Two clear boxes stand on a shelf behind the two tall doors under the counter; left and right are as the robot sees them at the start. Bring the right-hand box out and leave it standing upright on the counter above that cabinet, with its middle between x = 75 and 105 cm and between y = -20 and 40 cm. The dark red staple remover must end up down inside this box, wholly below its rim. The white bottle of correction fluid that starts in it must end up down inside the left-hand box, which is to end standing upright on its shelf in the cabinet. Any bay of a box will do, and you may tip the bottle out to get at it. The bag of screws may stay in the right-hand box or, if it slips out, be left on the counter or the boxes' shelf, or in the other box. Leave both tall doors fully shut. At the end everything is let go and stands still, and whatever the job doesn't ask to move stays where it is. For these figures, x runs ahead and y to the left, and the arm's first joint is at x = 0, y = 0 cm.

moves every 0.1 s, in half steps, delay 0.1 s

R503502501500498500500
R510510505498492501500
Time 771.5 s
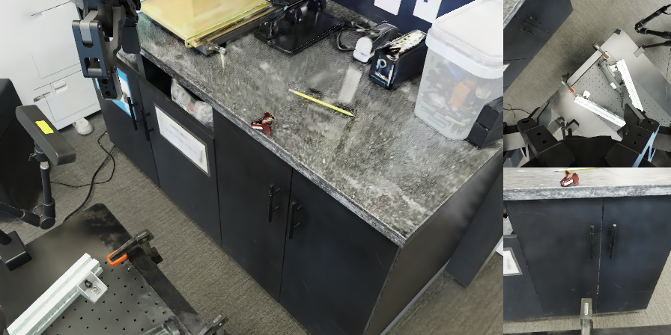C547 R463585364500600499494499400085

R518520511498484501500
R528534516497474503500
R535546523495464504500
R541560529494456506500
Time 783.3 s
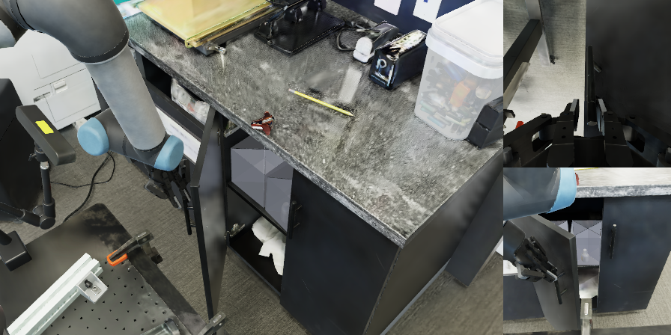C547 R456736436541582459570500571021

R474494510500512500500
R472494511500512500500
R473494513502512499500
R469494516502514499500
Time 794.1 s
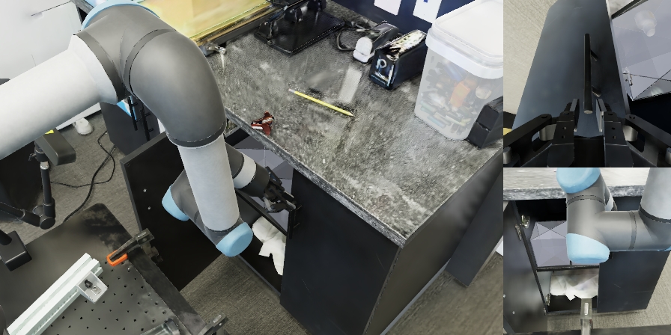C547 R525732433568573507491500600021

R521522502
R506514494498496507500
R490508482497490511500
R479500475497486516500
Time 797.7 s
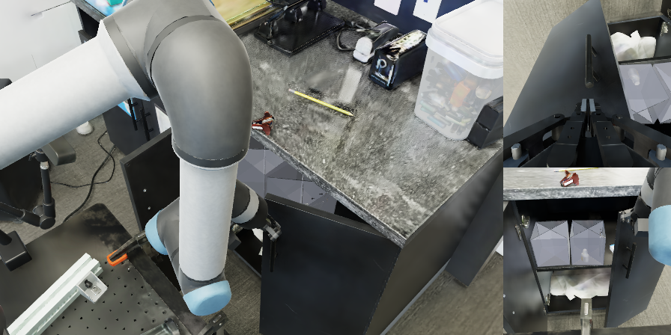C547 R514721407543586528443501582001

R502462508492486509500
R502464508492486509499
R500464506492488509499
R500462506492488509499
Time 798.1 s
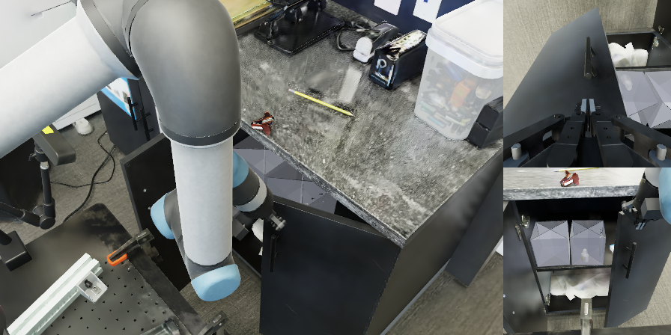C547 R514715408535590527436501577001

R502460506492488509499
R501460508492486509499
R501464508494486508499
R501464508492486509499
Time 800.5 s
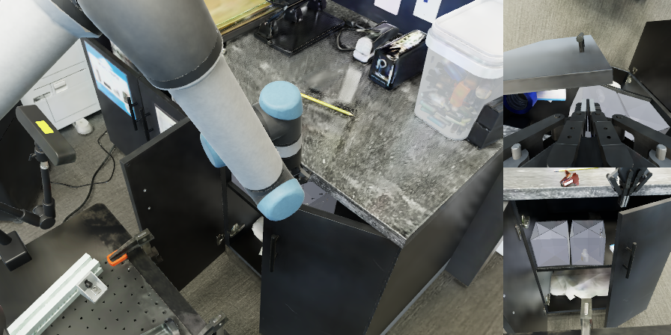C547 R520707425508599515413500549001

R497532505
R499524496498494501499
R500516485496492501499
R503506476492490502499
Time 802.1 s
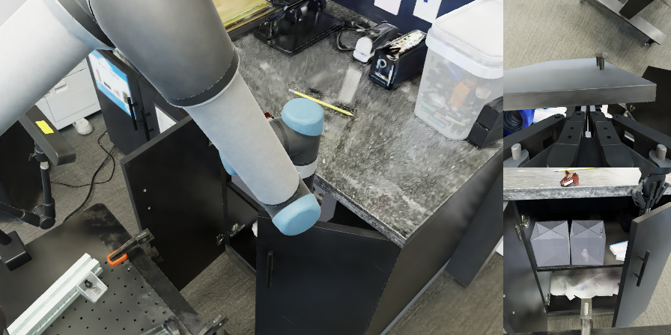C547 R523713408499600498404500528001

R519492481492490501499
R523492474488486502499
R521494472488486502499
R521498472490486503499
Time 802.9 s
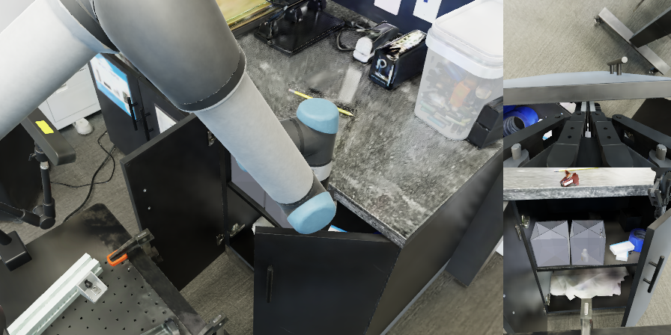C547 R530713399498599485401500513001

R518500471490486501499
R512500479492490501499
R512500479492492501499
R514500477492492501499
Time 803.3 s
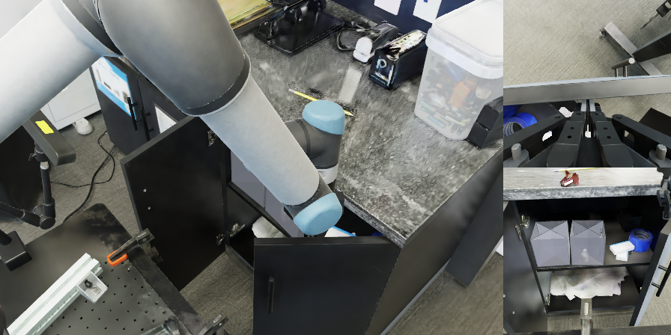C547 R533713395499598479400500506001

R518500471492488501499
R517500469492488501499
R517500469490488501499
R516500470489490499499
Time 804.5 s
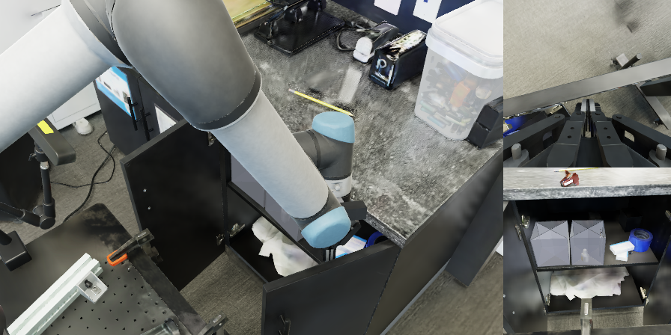C547 R541713381504594466401500488001

R513500481494494500499
R513500481496496499499
R514500477497496499499
R518500471496496499499
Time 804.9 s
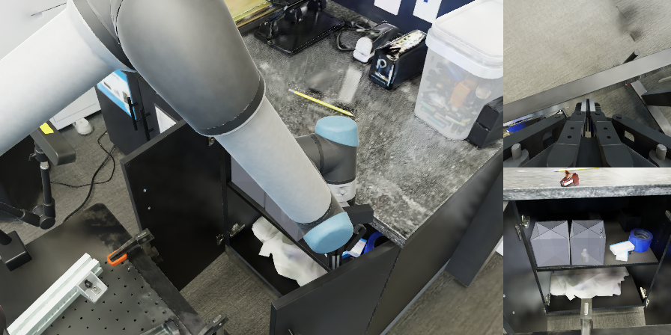C547 R544713377506592462401500483001

R517498474
R514500477497496499499
R508488487
R504478492
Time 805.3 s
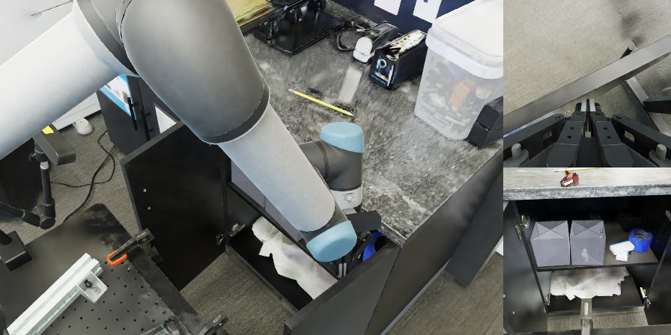C547 R546713373507592461402500481001

R498470501
R497470503
R496466508500500500518
R497462509500500500518
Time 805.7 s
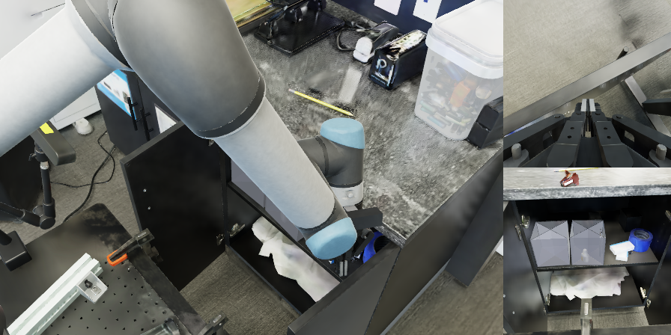C547 R546709372507592460402500481001

R495460512500500500518
R497472509499500498506
R498484507
R499492504
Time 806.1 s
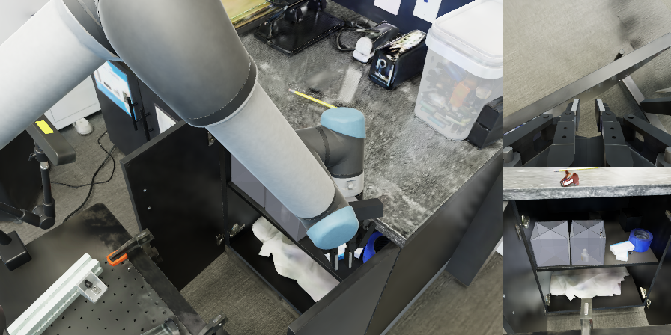C547 R545704373507591460402499481019

R499492504
R500492506
R501494504
hold
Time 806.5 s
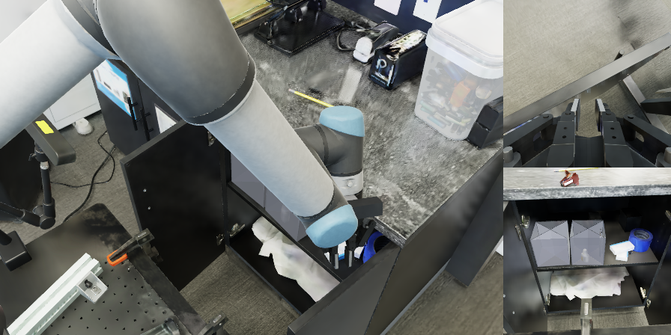C547 R545704373508591460402500481019

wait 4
R498506507502502499500
R491520524506506494500
R481542546512512486500
R470562569518518477500
R456578586525522473500
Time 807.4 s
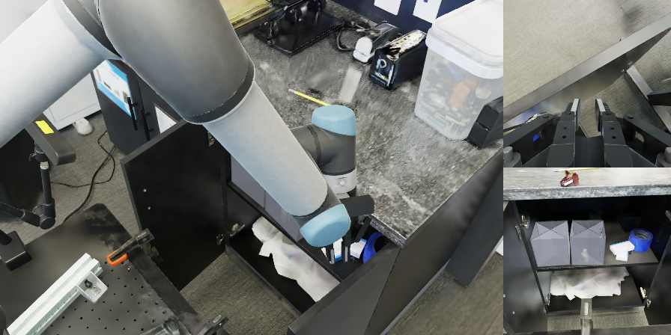C547 R544707379512593464401507486019

R443586598531526471500
R429588605535530472500
R418584606540532475500
R409578603543530478500
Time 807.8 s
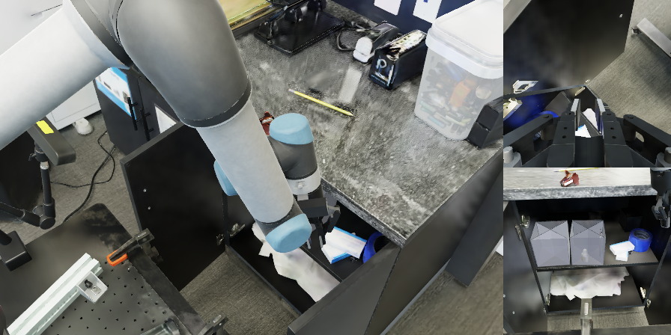C547 R534721397525595480404527506019

R404568594542528480500
R402558582541526485500
R407548570538522488500
R418538553534518493500
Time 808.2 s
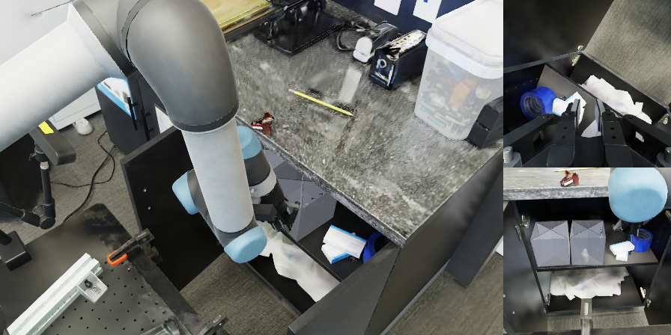C547 R518731415536593501411534532019

R435528540524514496500
R457518522515508500500
R477512507506504500500
R489510499
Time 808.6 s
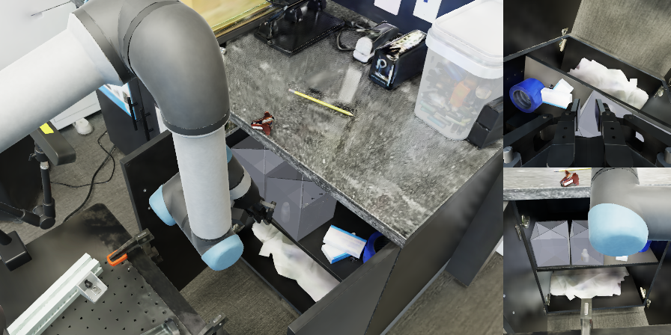C547 R508734422539591512415531543019

R494510496
R494510496
R494510496
R495508497
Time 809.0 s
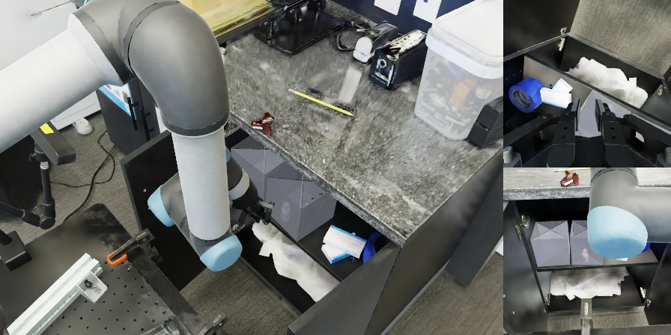C547 R507735422539591512415530544019

R497506497
hold
hold
hold
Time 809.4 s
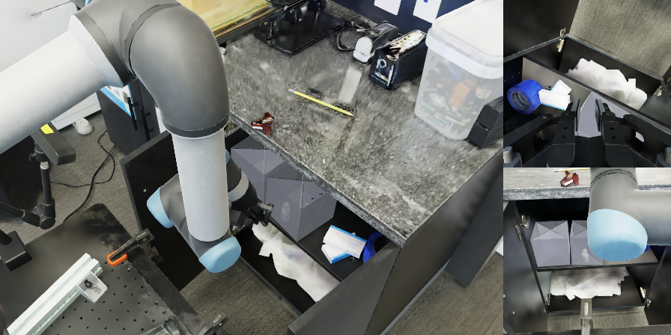C547 R507736422539591512415530544019

hold
R511504509504502499500
R540516533515508495500
R577528563530518490500
R606538588546526485500
R620540598553530483500
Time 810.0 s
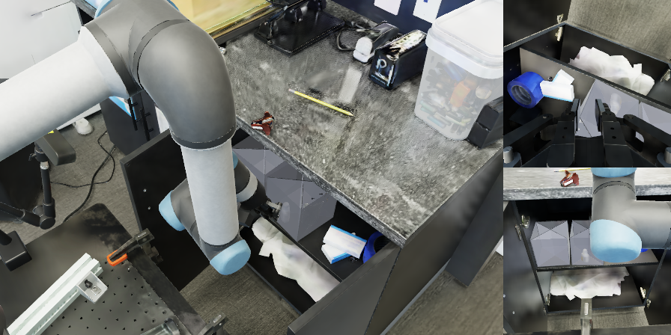C547 R516739429544588521420527553019

R619538596560530483500
R607530583559528487500
R587522567556522491500
R561514547544516492500
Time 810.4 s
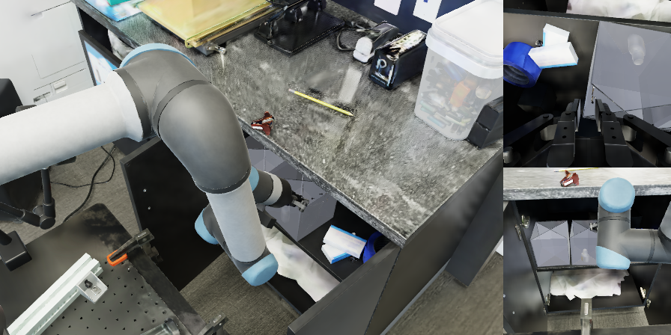C547 R536745447557571541433511574019

R538506528530510495500
R516502510512504498500
R506500500
hold
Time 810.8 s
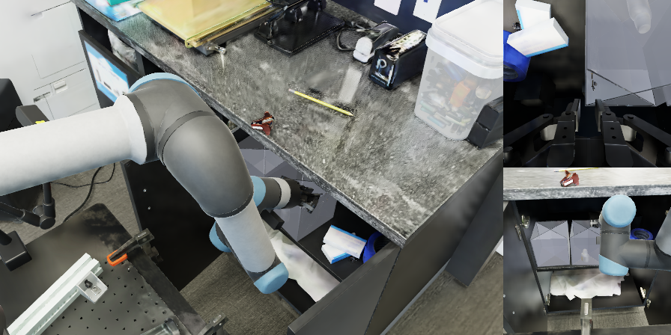C547 R542747452561562549438500578019

R506496498
R504496499
R504496499
R503496501
R503496501
R503496501
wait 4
R508508506
R516516510
R519524513
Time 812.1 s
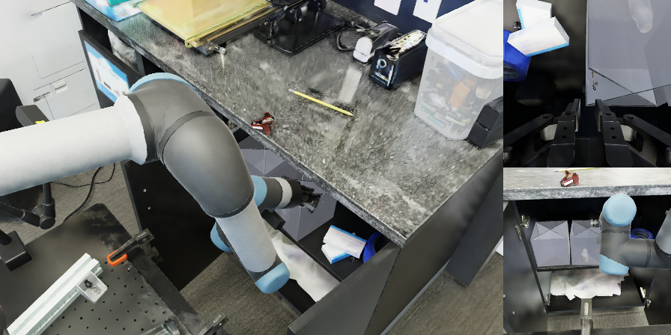C547 R544747452562562549438500578019

R516526512
R514528512
R512528511
R507526508
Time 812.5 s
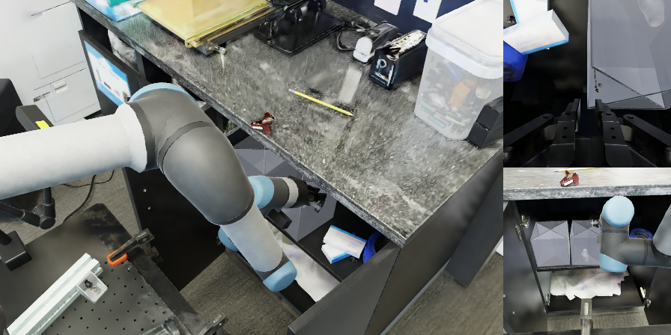C547 R548750455562562549438500578019

R505526509
R504524507
R502522506
R497520505
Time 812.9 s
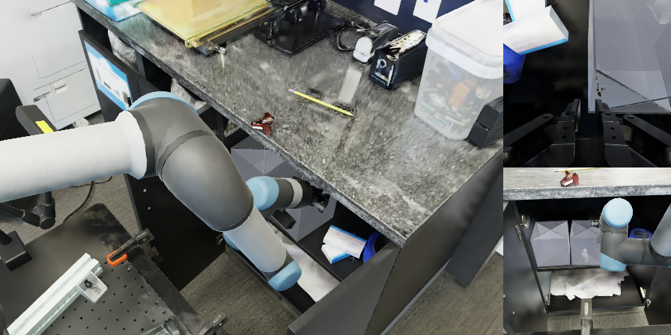C547 R551752457562562549438500578019

R497522505
R497518503
R497518503
R497518505
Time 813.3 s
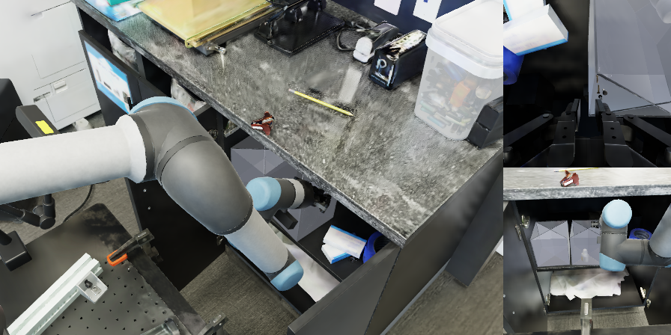C547 R552754457562562549438500578019

R497518505
R495516504
R495516504
R493516504
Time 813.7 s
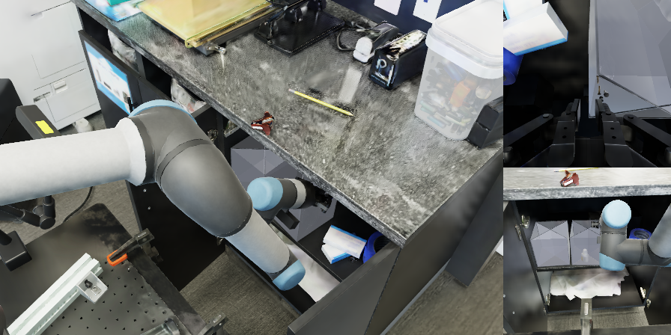C547 R553755458562562549438500578019

R490514503
R489512499
R489512499
R490510501
R492510501500500500481
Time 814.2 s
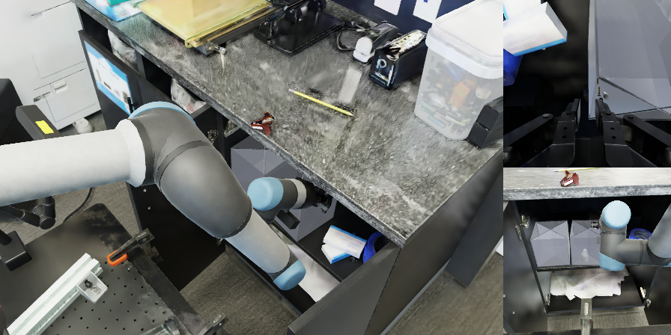C547 R553756459562562549438500578019

R494506500500500500481
R496504499500500500482
hold
hold
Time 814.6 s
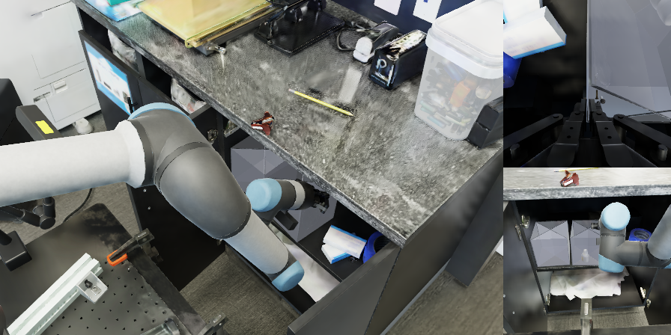C547 R552756458562562549438500579003

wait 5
R499490496
R498480494
R500474494
R505480496
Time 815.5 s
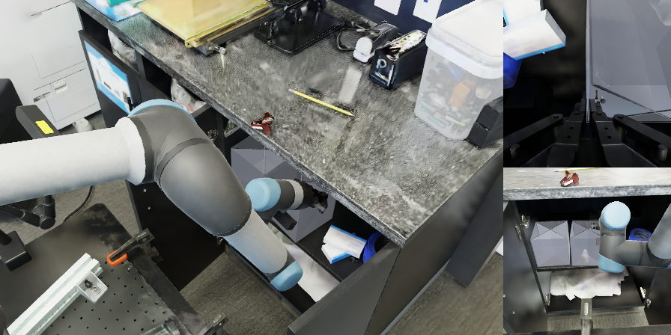C547 R551756458561562549438500578003

R510484499
R513486500
R513486500
R513486500
R513486500
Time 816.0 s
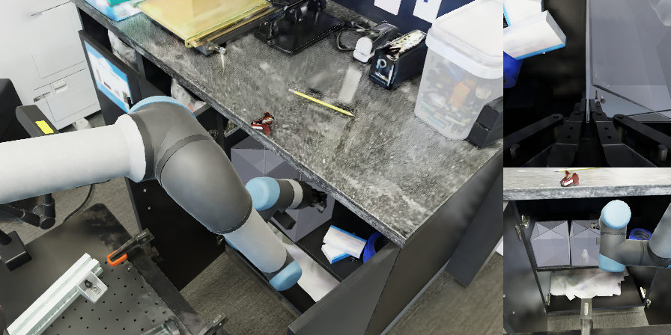C547 R551755457561563549438500578003

R509488501
R507490502
R504494501
R503496501
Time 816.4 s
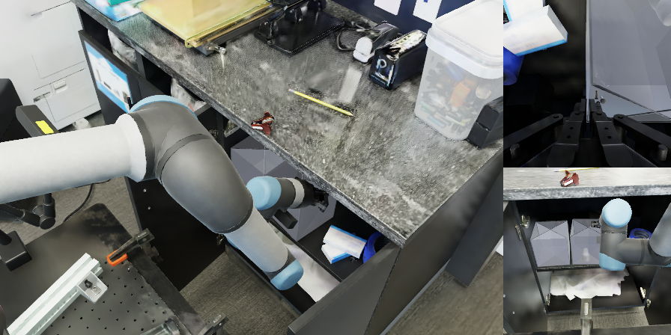C547 R552754457561562549438500578003

hold
hold
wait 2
R498498494
R492496482497496505497
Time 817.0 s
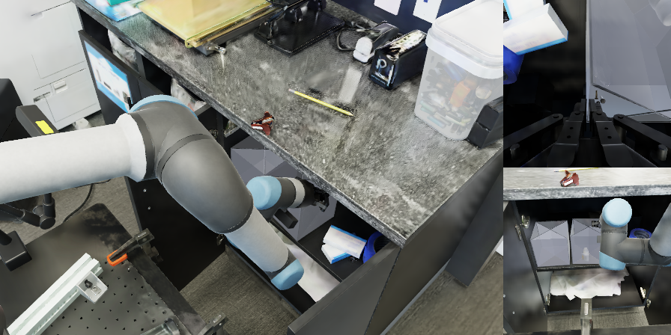C547 R552753458562562549438500578003

R480490462495490510497
R465482444494486513497
R453472431494482514497
R443464426497482516497
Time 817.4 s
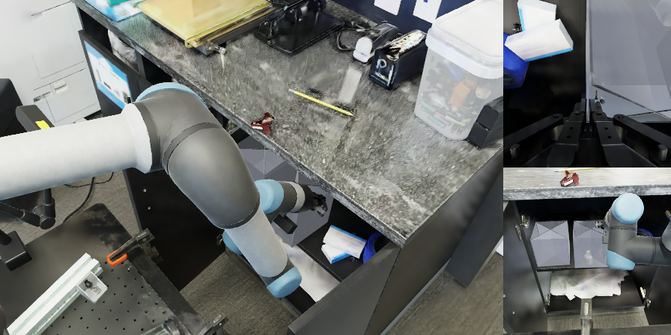C547 R547751450555567551433498574003

R434456427497482518497
R433454435499486515497
R441458447500488513497
R462472466502492506497
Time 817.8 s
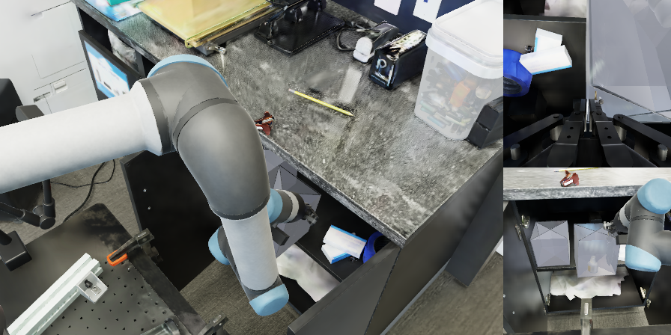C547 R536743438542573554426492567003

R482488485
R494500496
hold
R497502499
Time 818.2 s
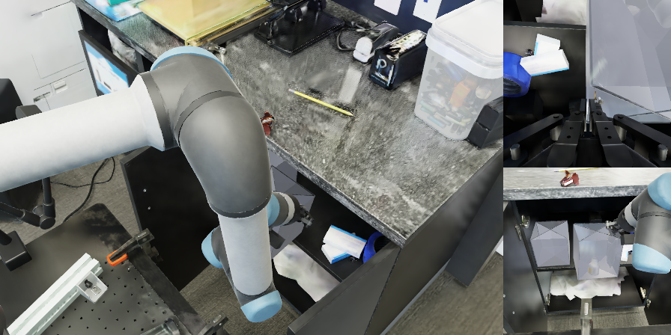C547 R532740435539573556425491565003

R497502499
R497504499
R497504499
R497502499
R497504499
R497502499
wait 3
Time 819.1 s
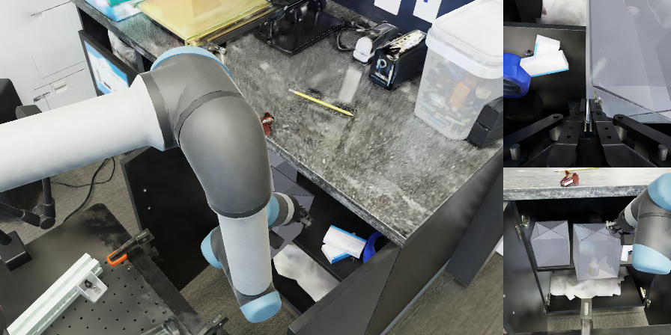C547 R532741435539573556425491565003

hold
R498492494
R489468478497500499497
R478432457495500497497
R463398436492502494497
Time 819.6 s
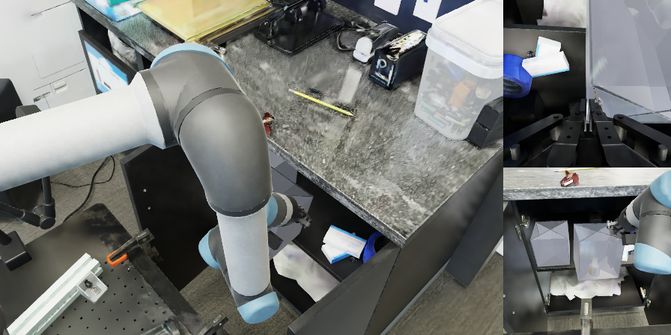C547 R530738432539574555424491565003

R450376424491502492497
R440366416491502490497
R431364417491500490497
R431378423491502492497
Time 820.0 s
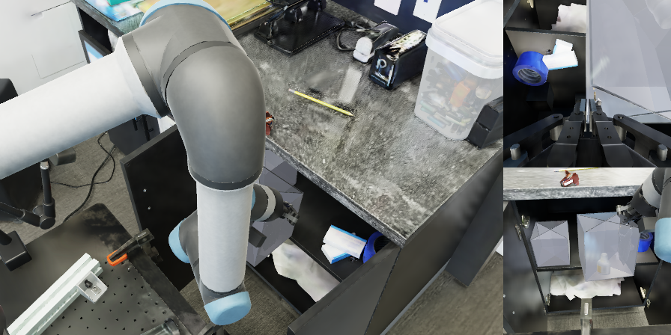C547 R520716418543575551425498566003

R440400437492502494497
R462434460
R484468482
R497490497
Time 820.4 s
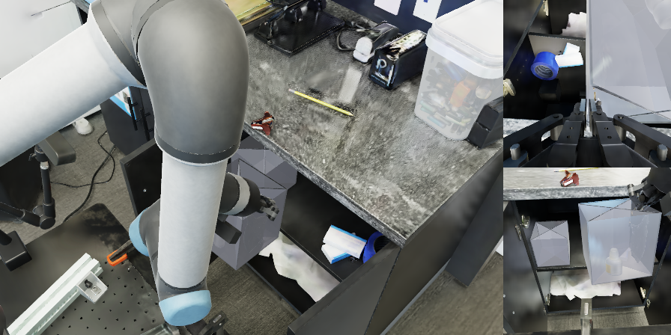C547 R510701408545576547425503567003

hold
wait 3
R506486500500504500497
R523450499500514500497
R539400498501530502497
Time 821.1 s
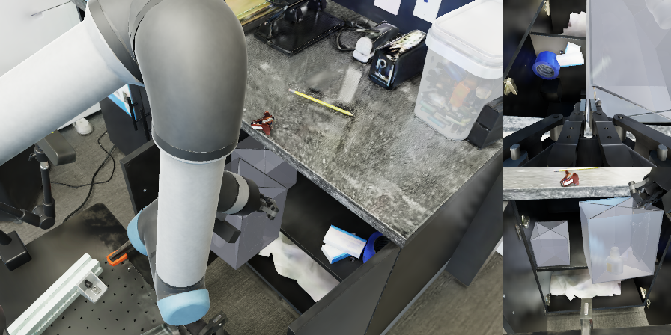C547 R511698407546576546427503568003

R547350495502546499497
R541314491506556498497
R529296485511560494497
R512294477515558493497
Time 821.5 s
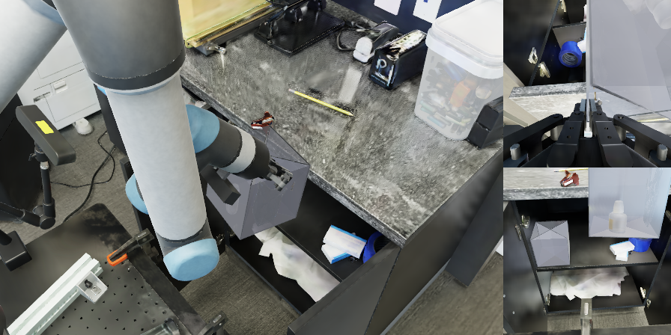C547 R519671406558575532449502586003

R495312472514554491497
R485348473512542492497
R486402481508528493497
R491458492505512496497
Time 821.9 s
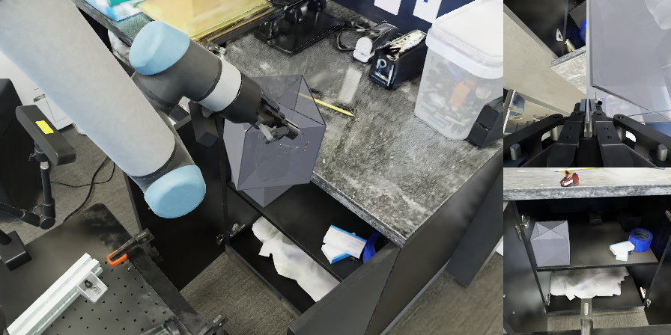C547 R519639401570569518479496598003

R496490499
hold
hold
hold
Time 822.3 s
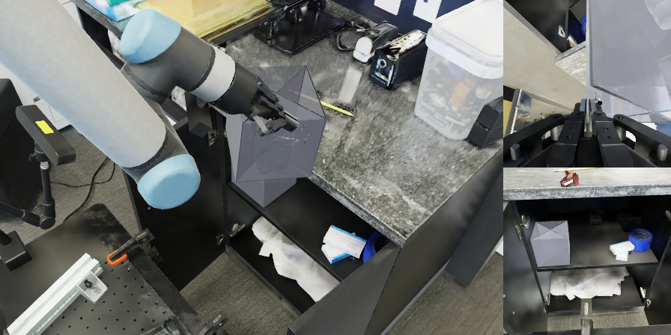C547 R518636400571568517482495598003

R505506503501502502497
R527516504499512504497
R555530508499524509497
R581542512499536511497
R597550515500546513497
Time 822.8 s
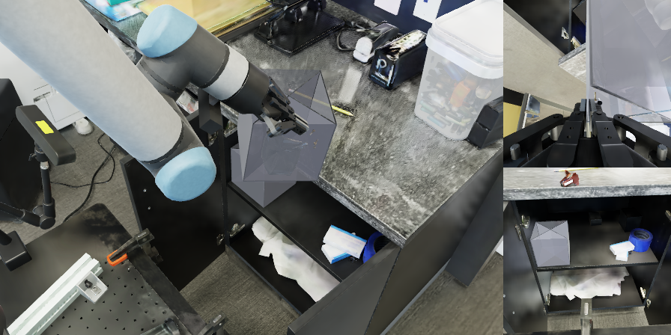C547 R524639401570571509492495600003

R606556516497554509497
R609556520494558506497
R607552520492558502497
R602544522491558497497
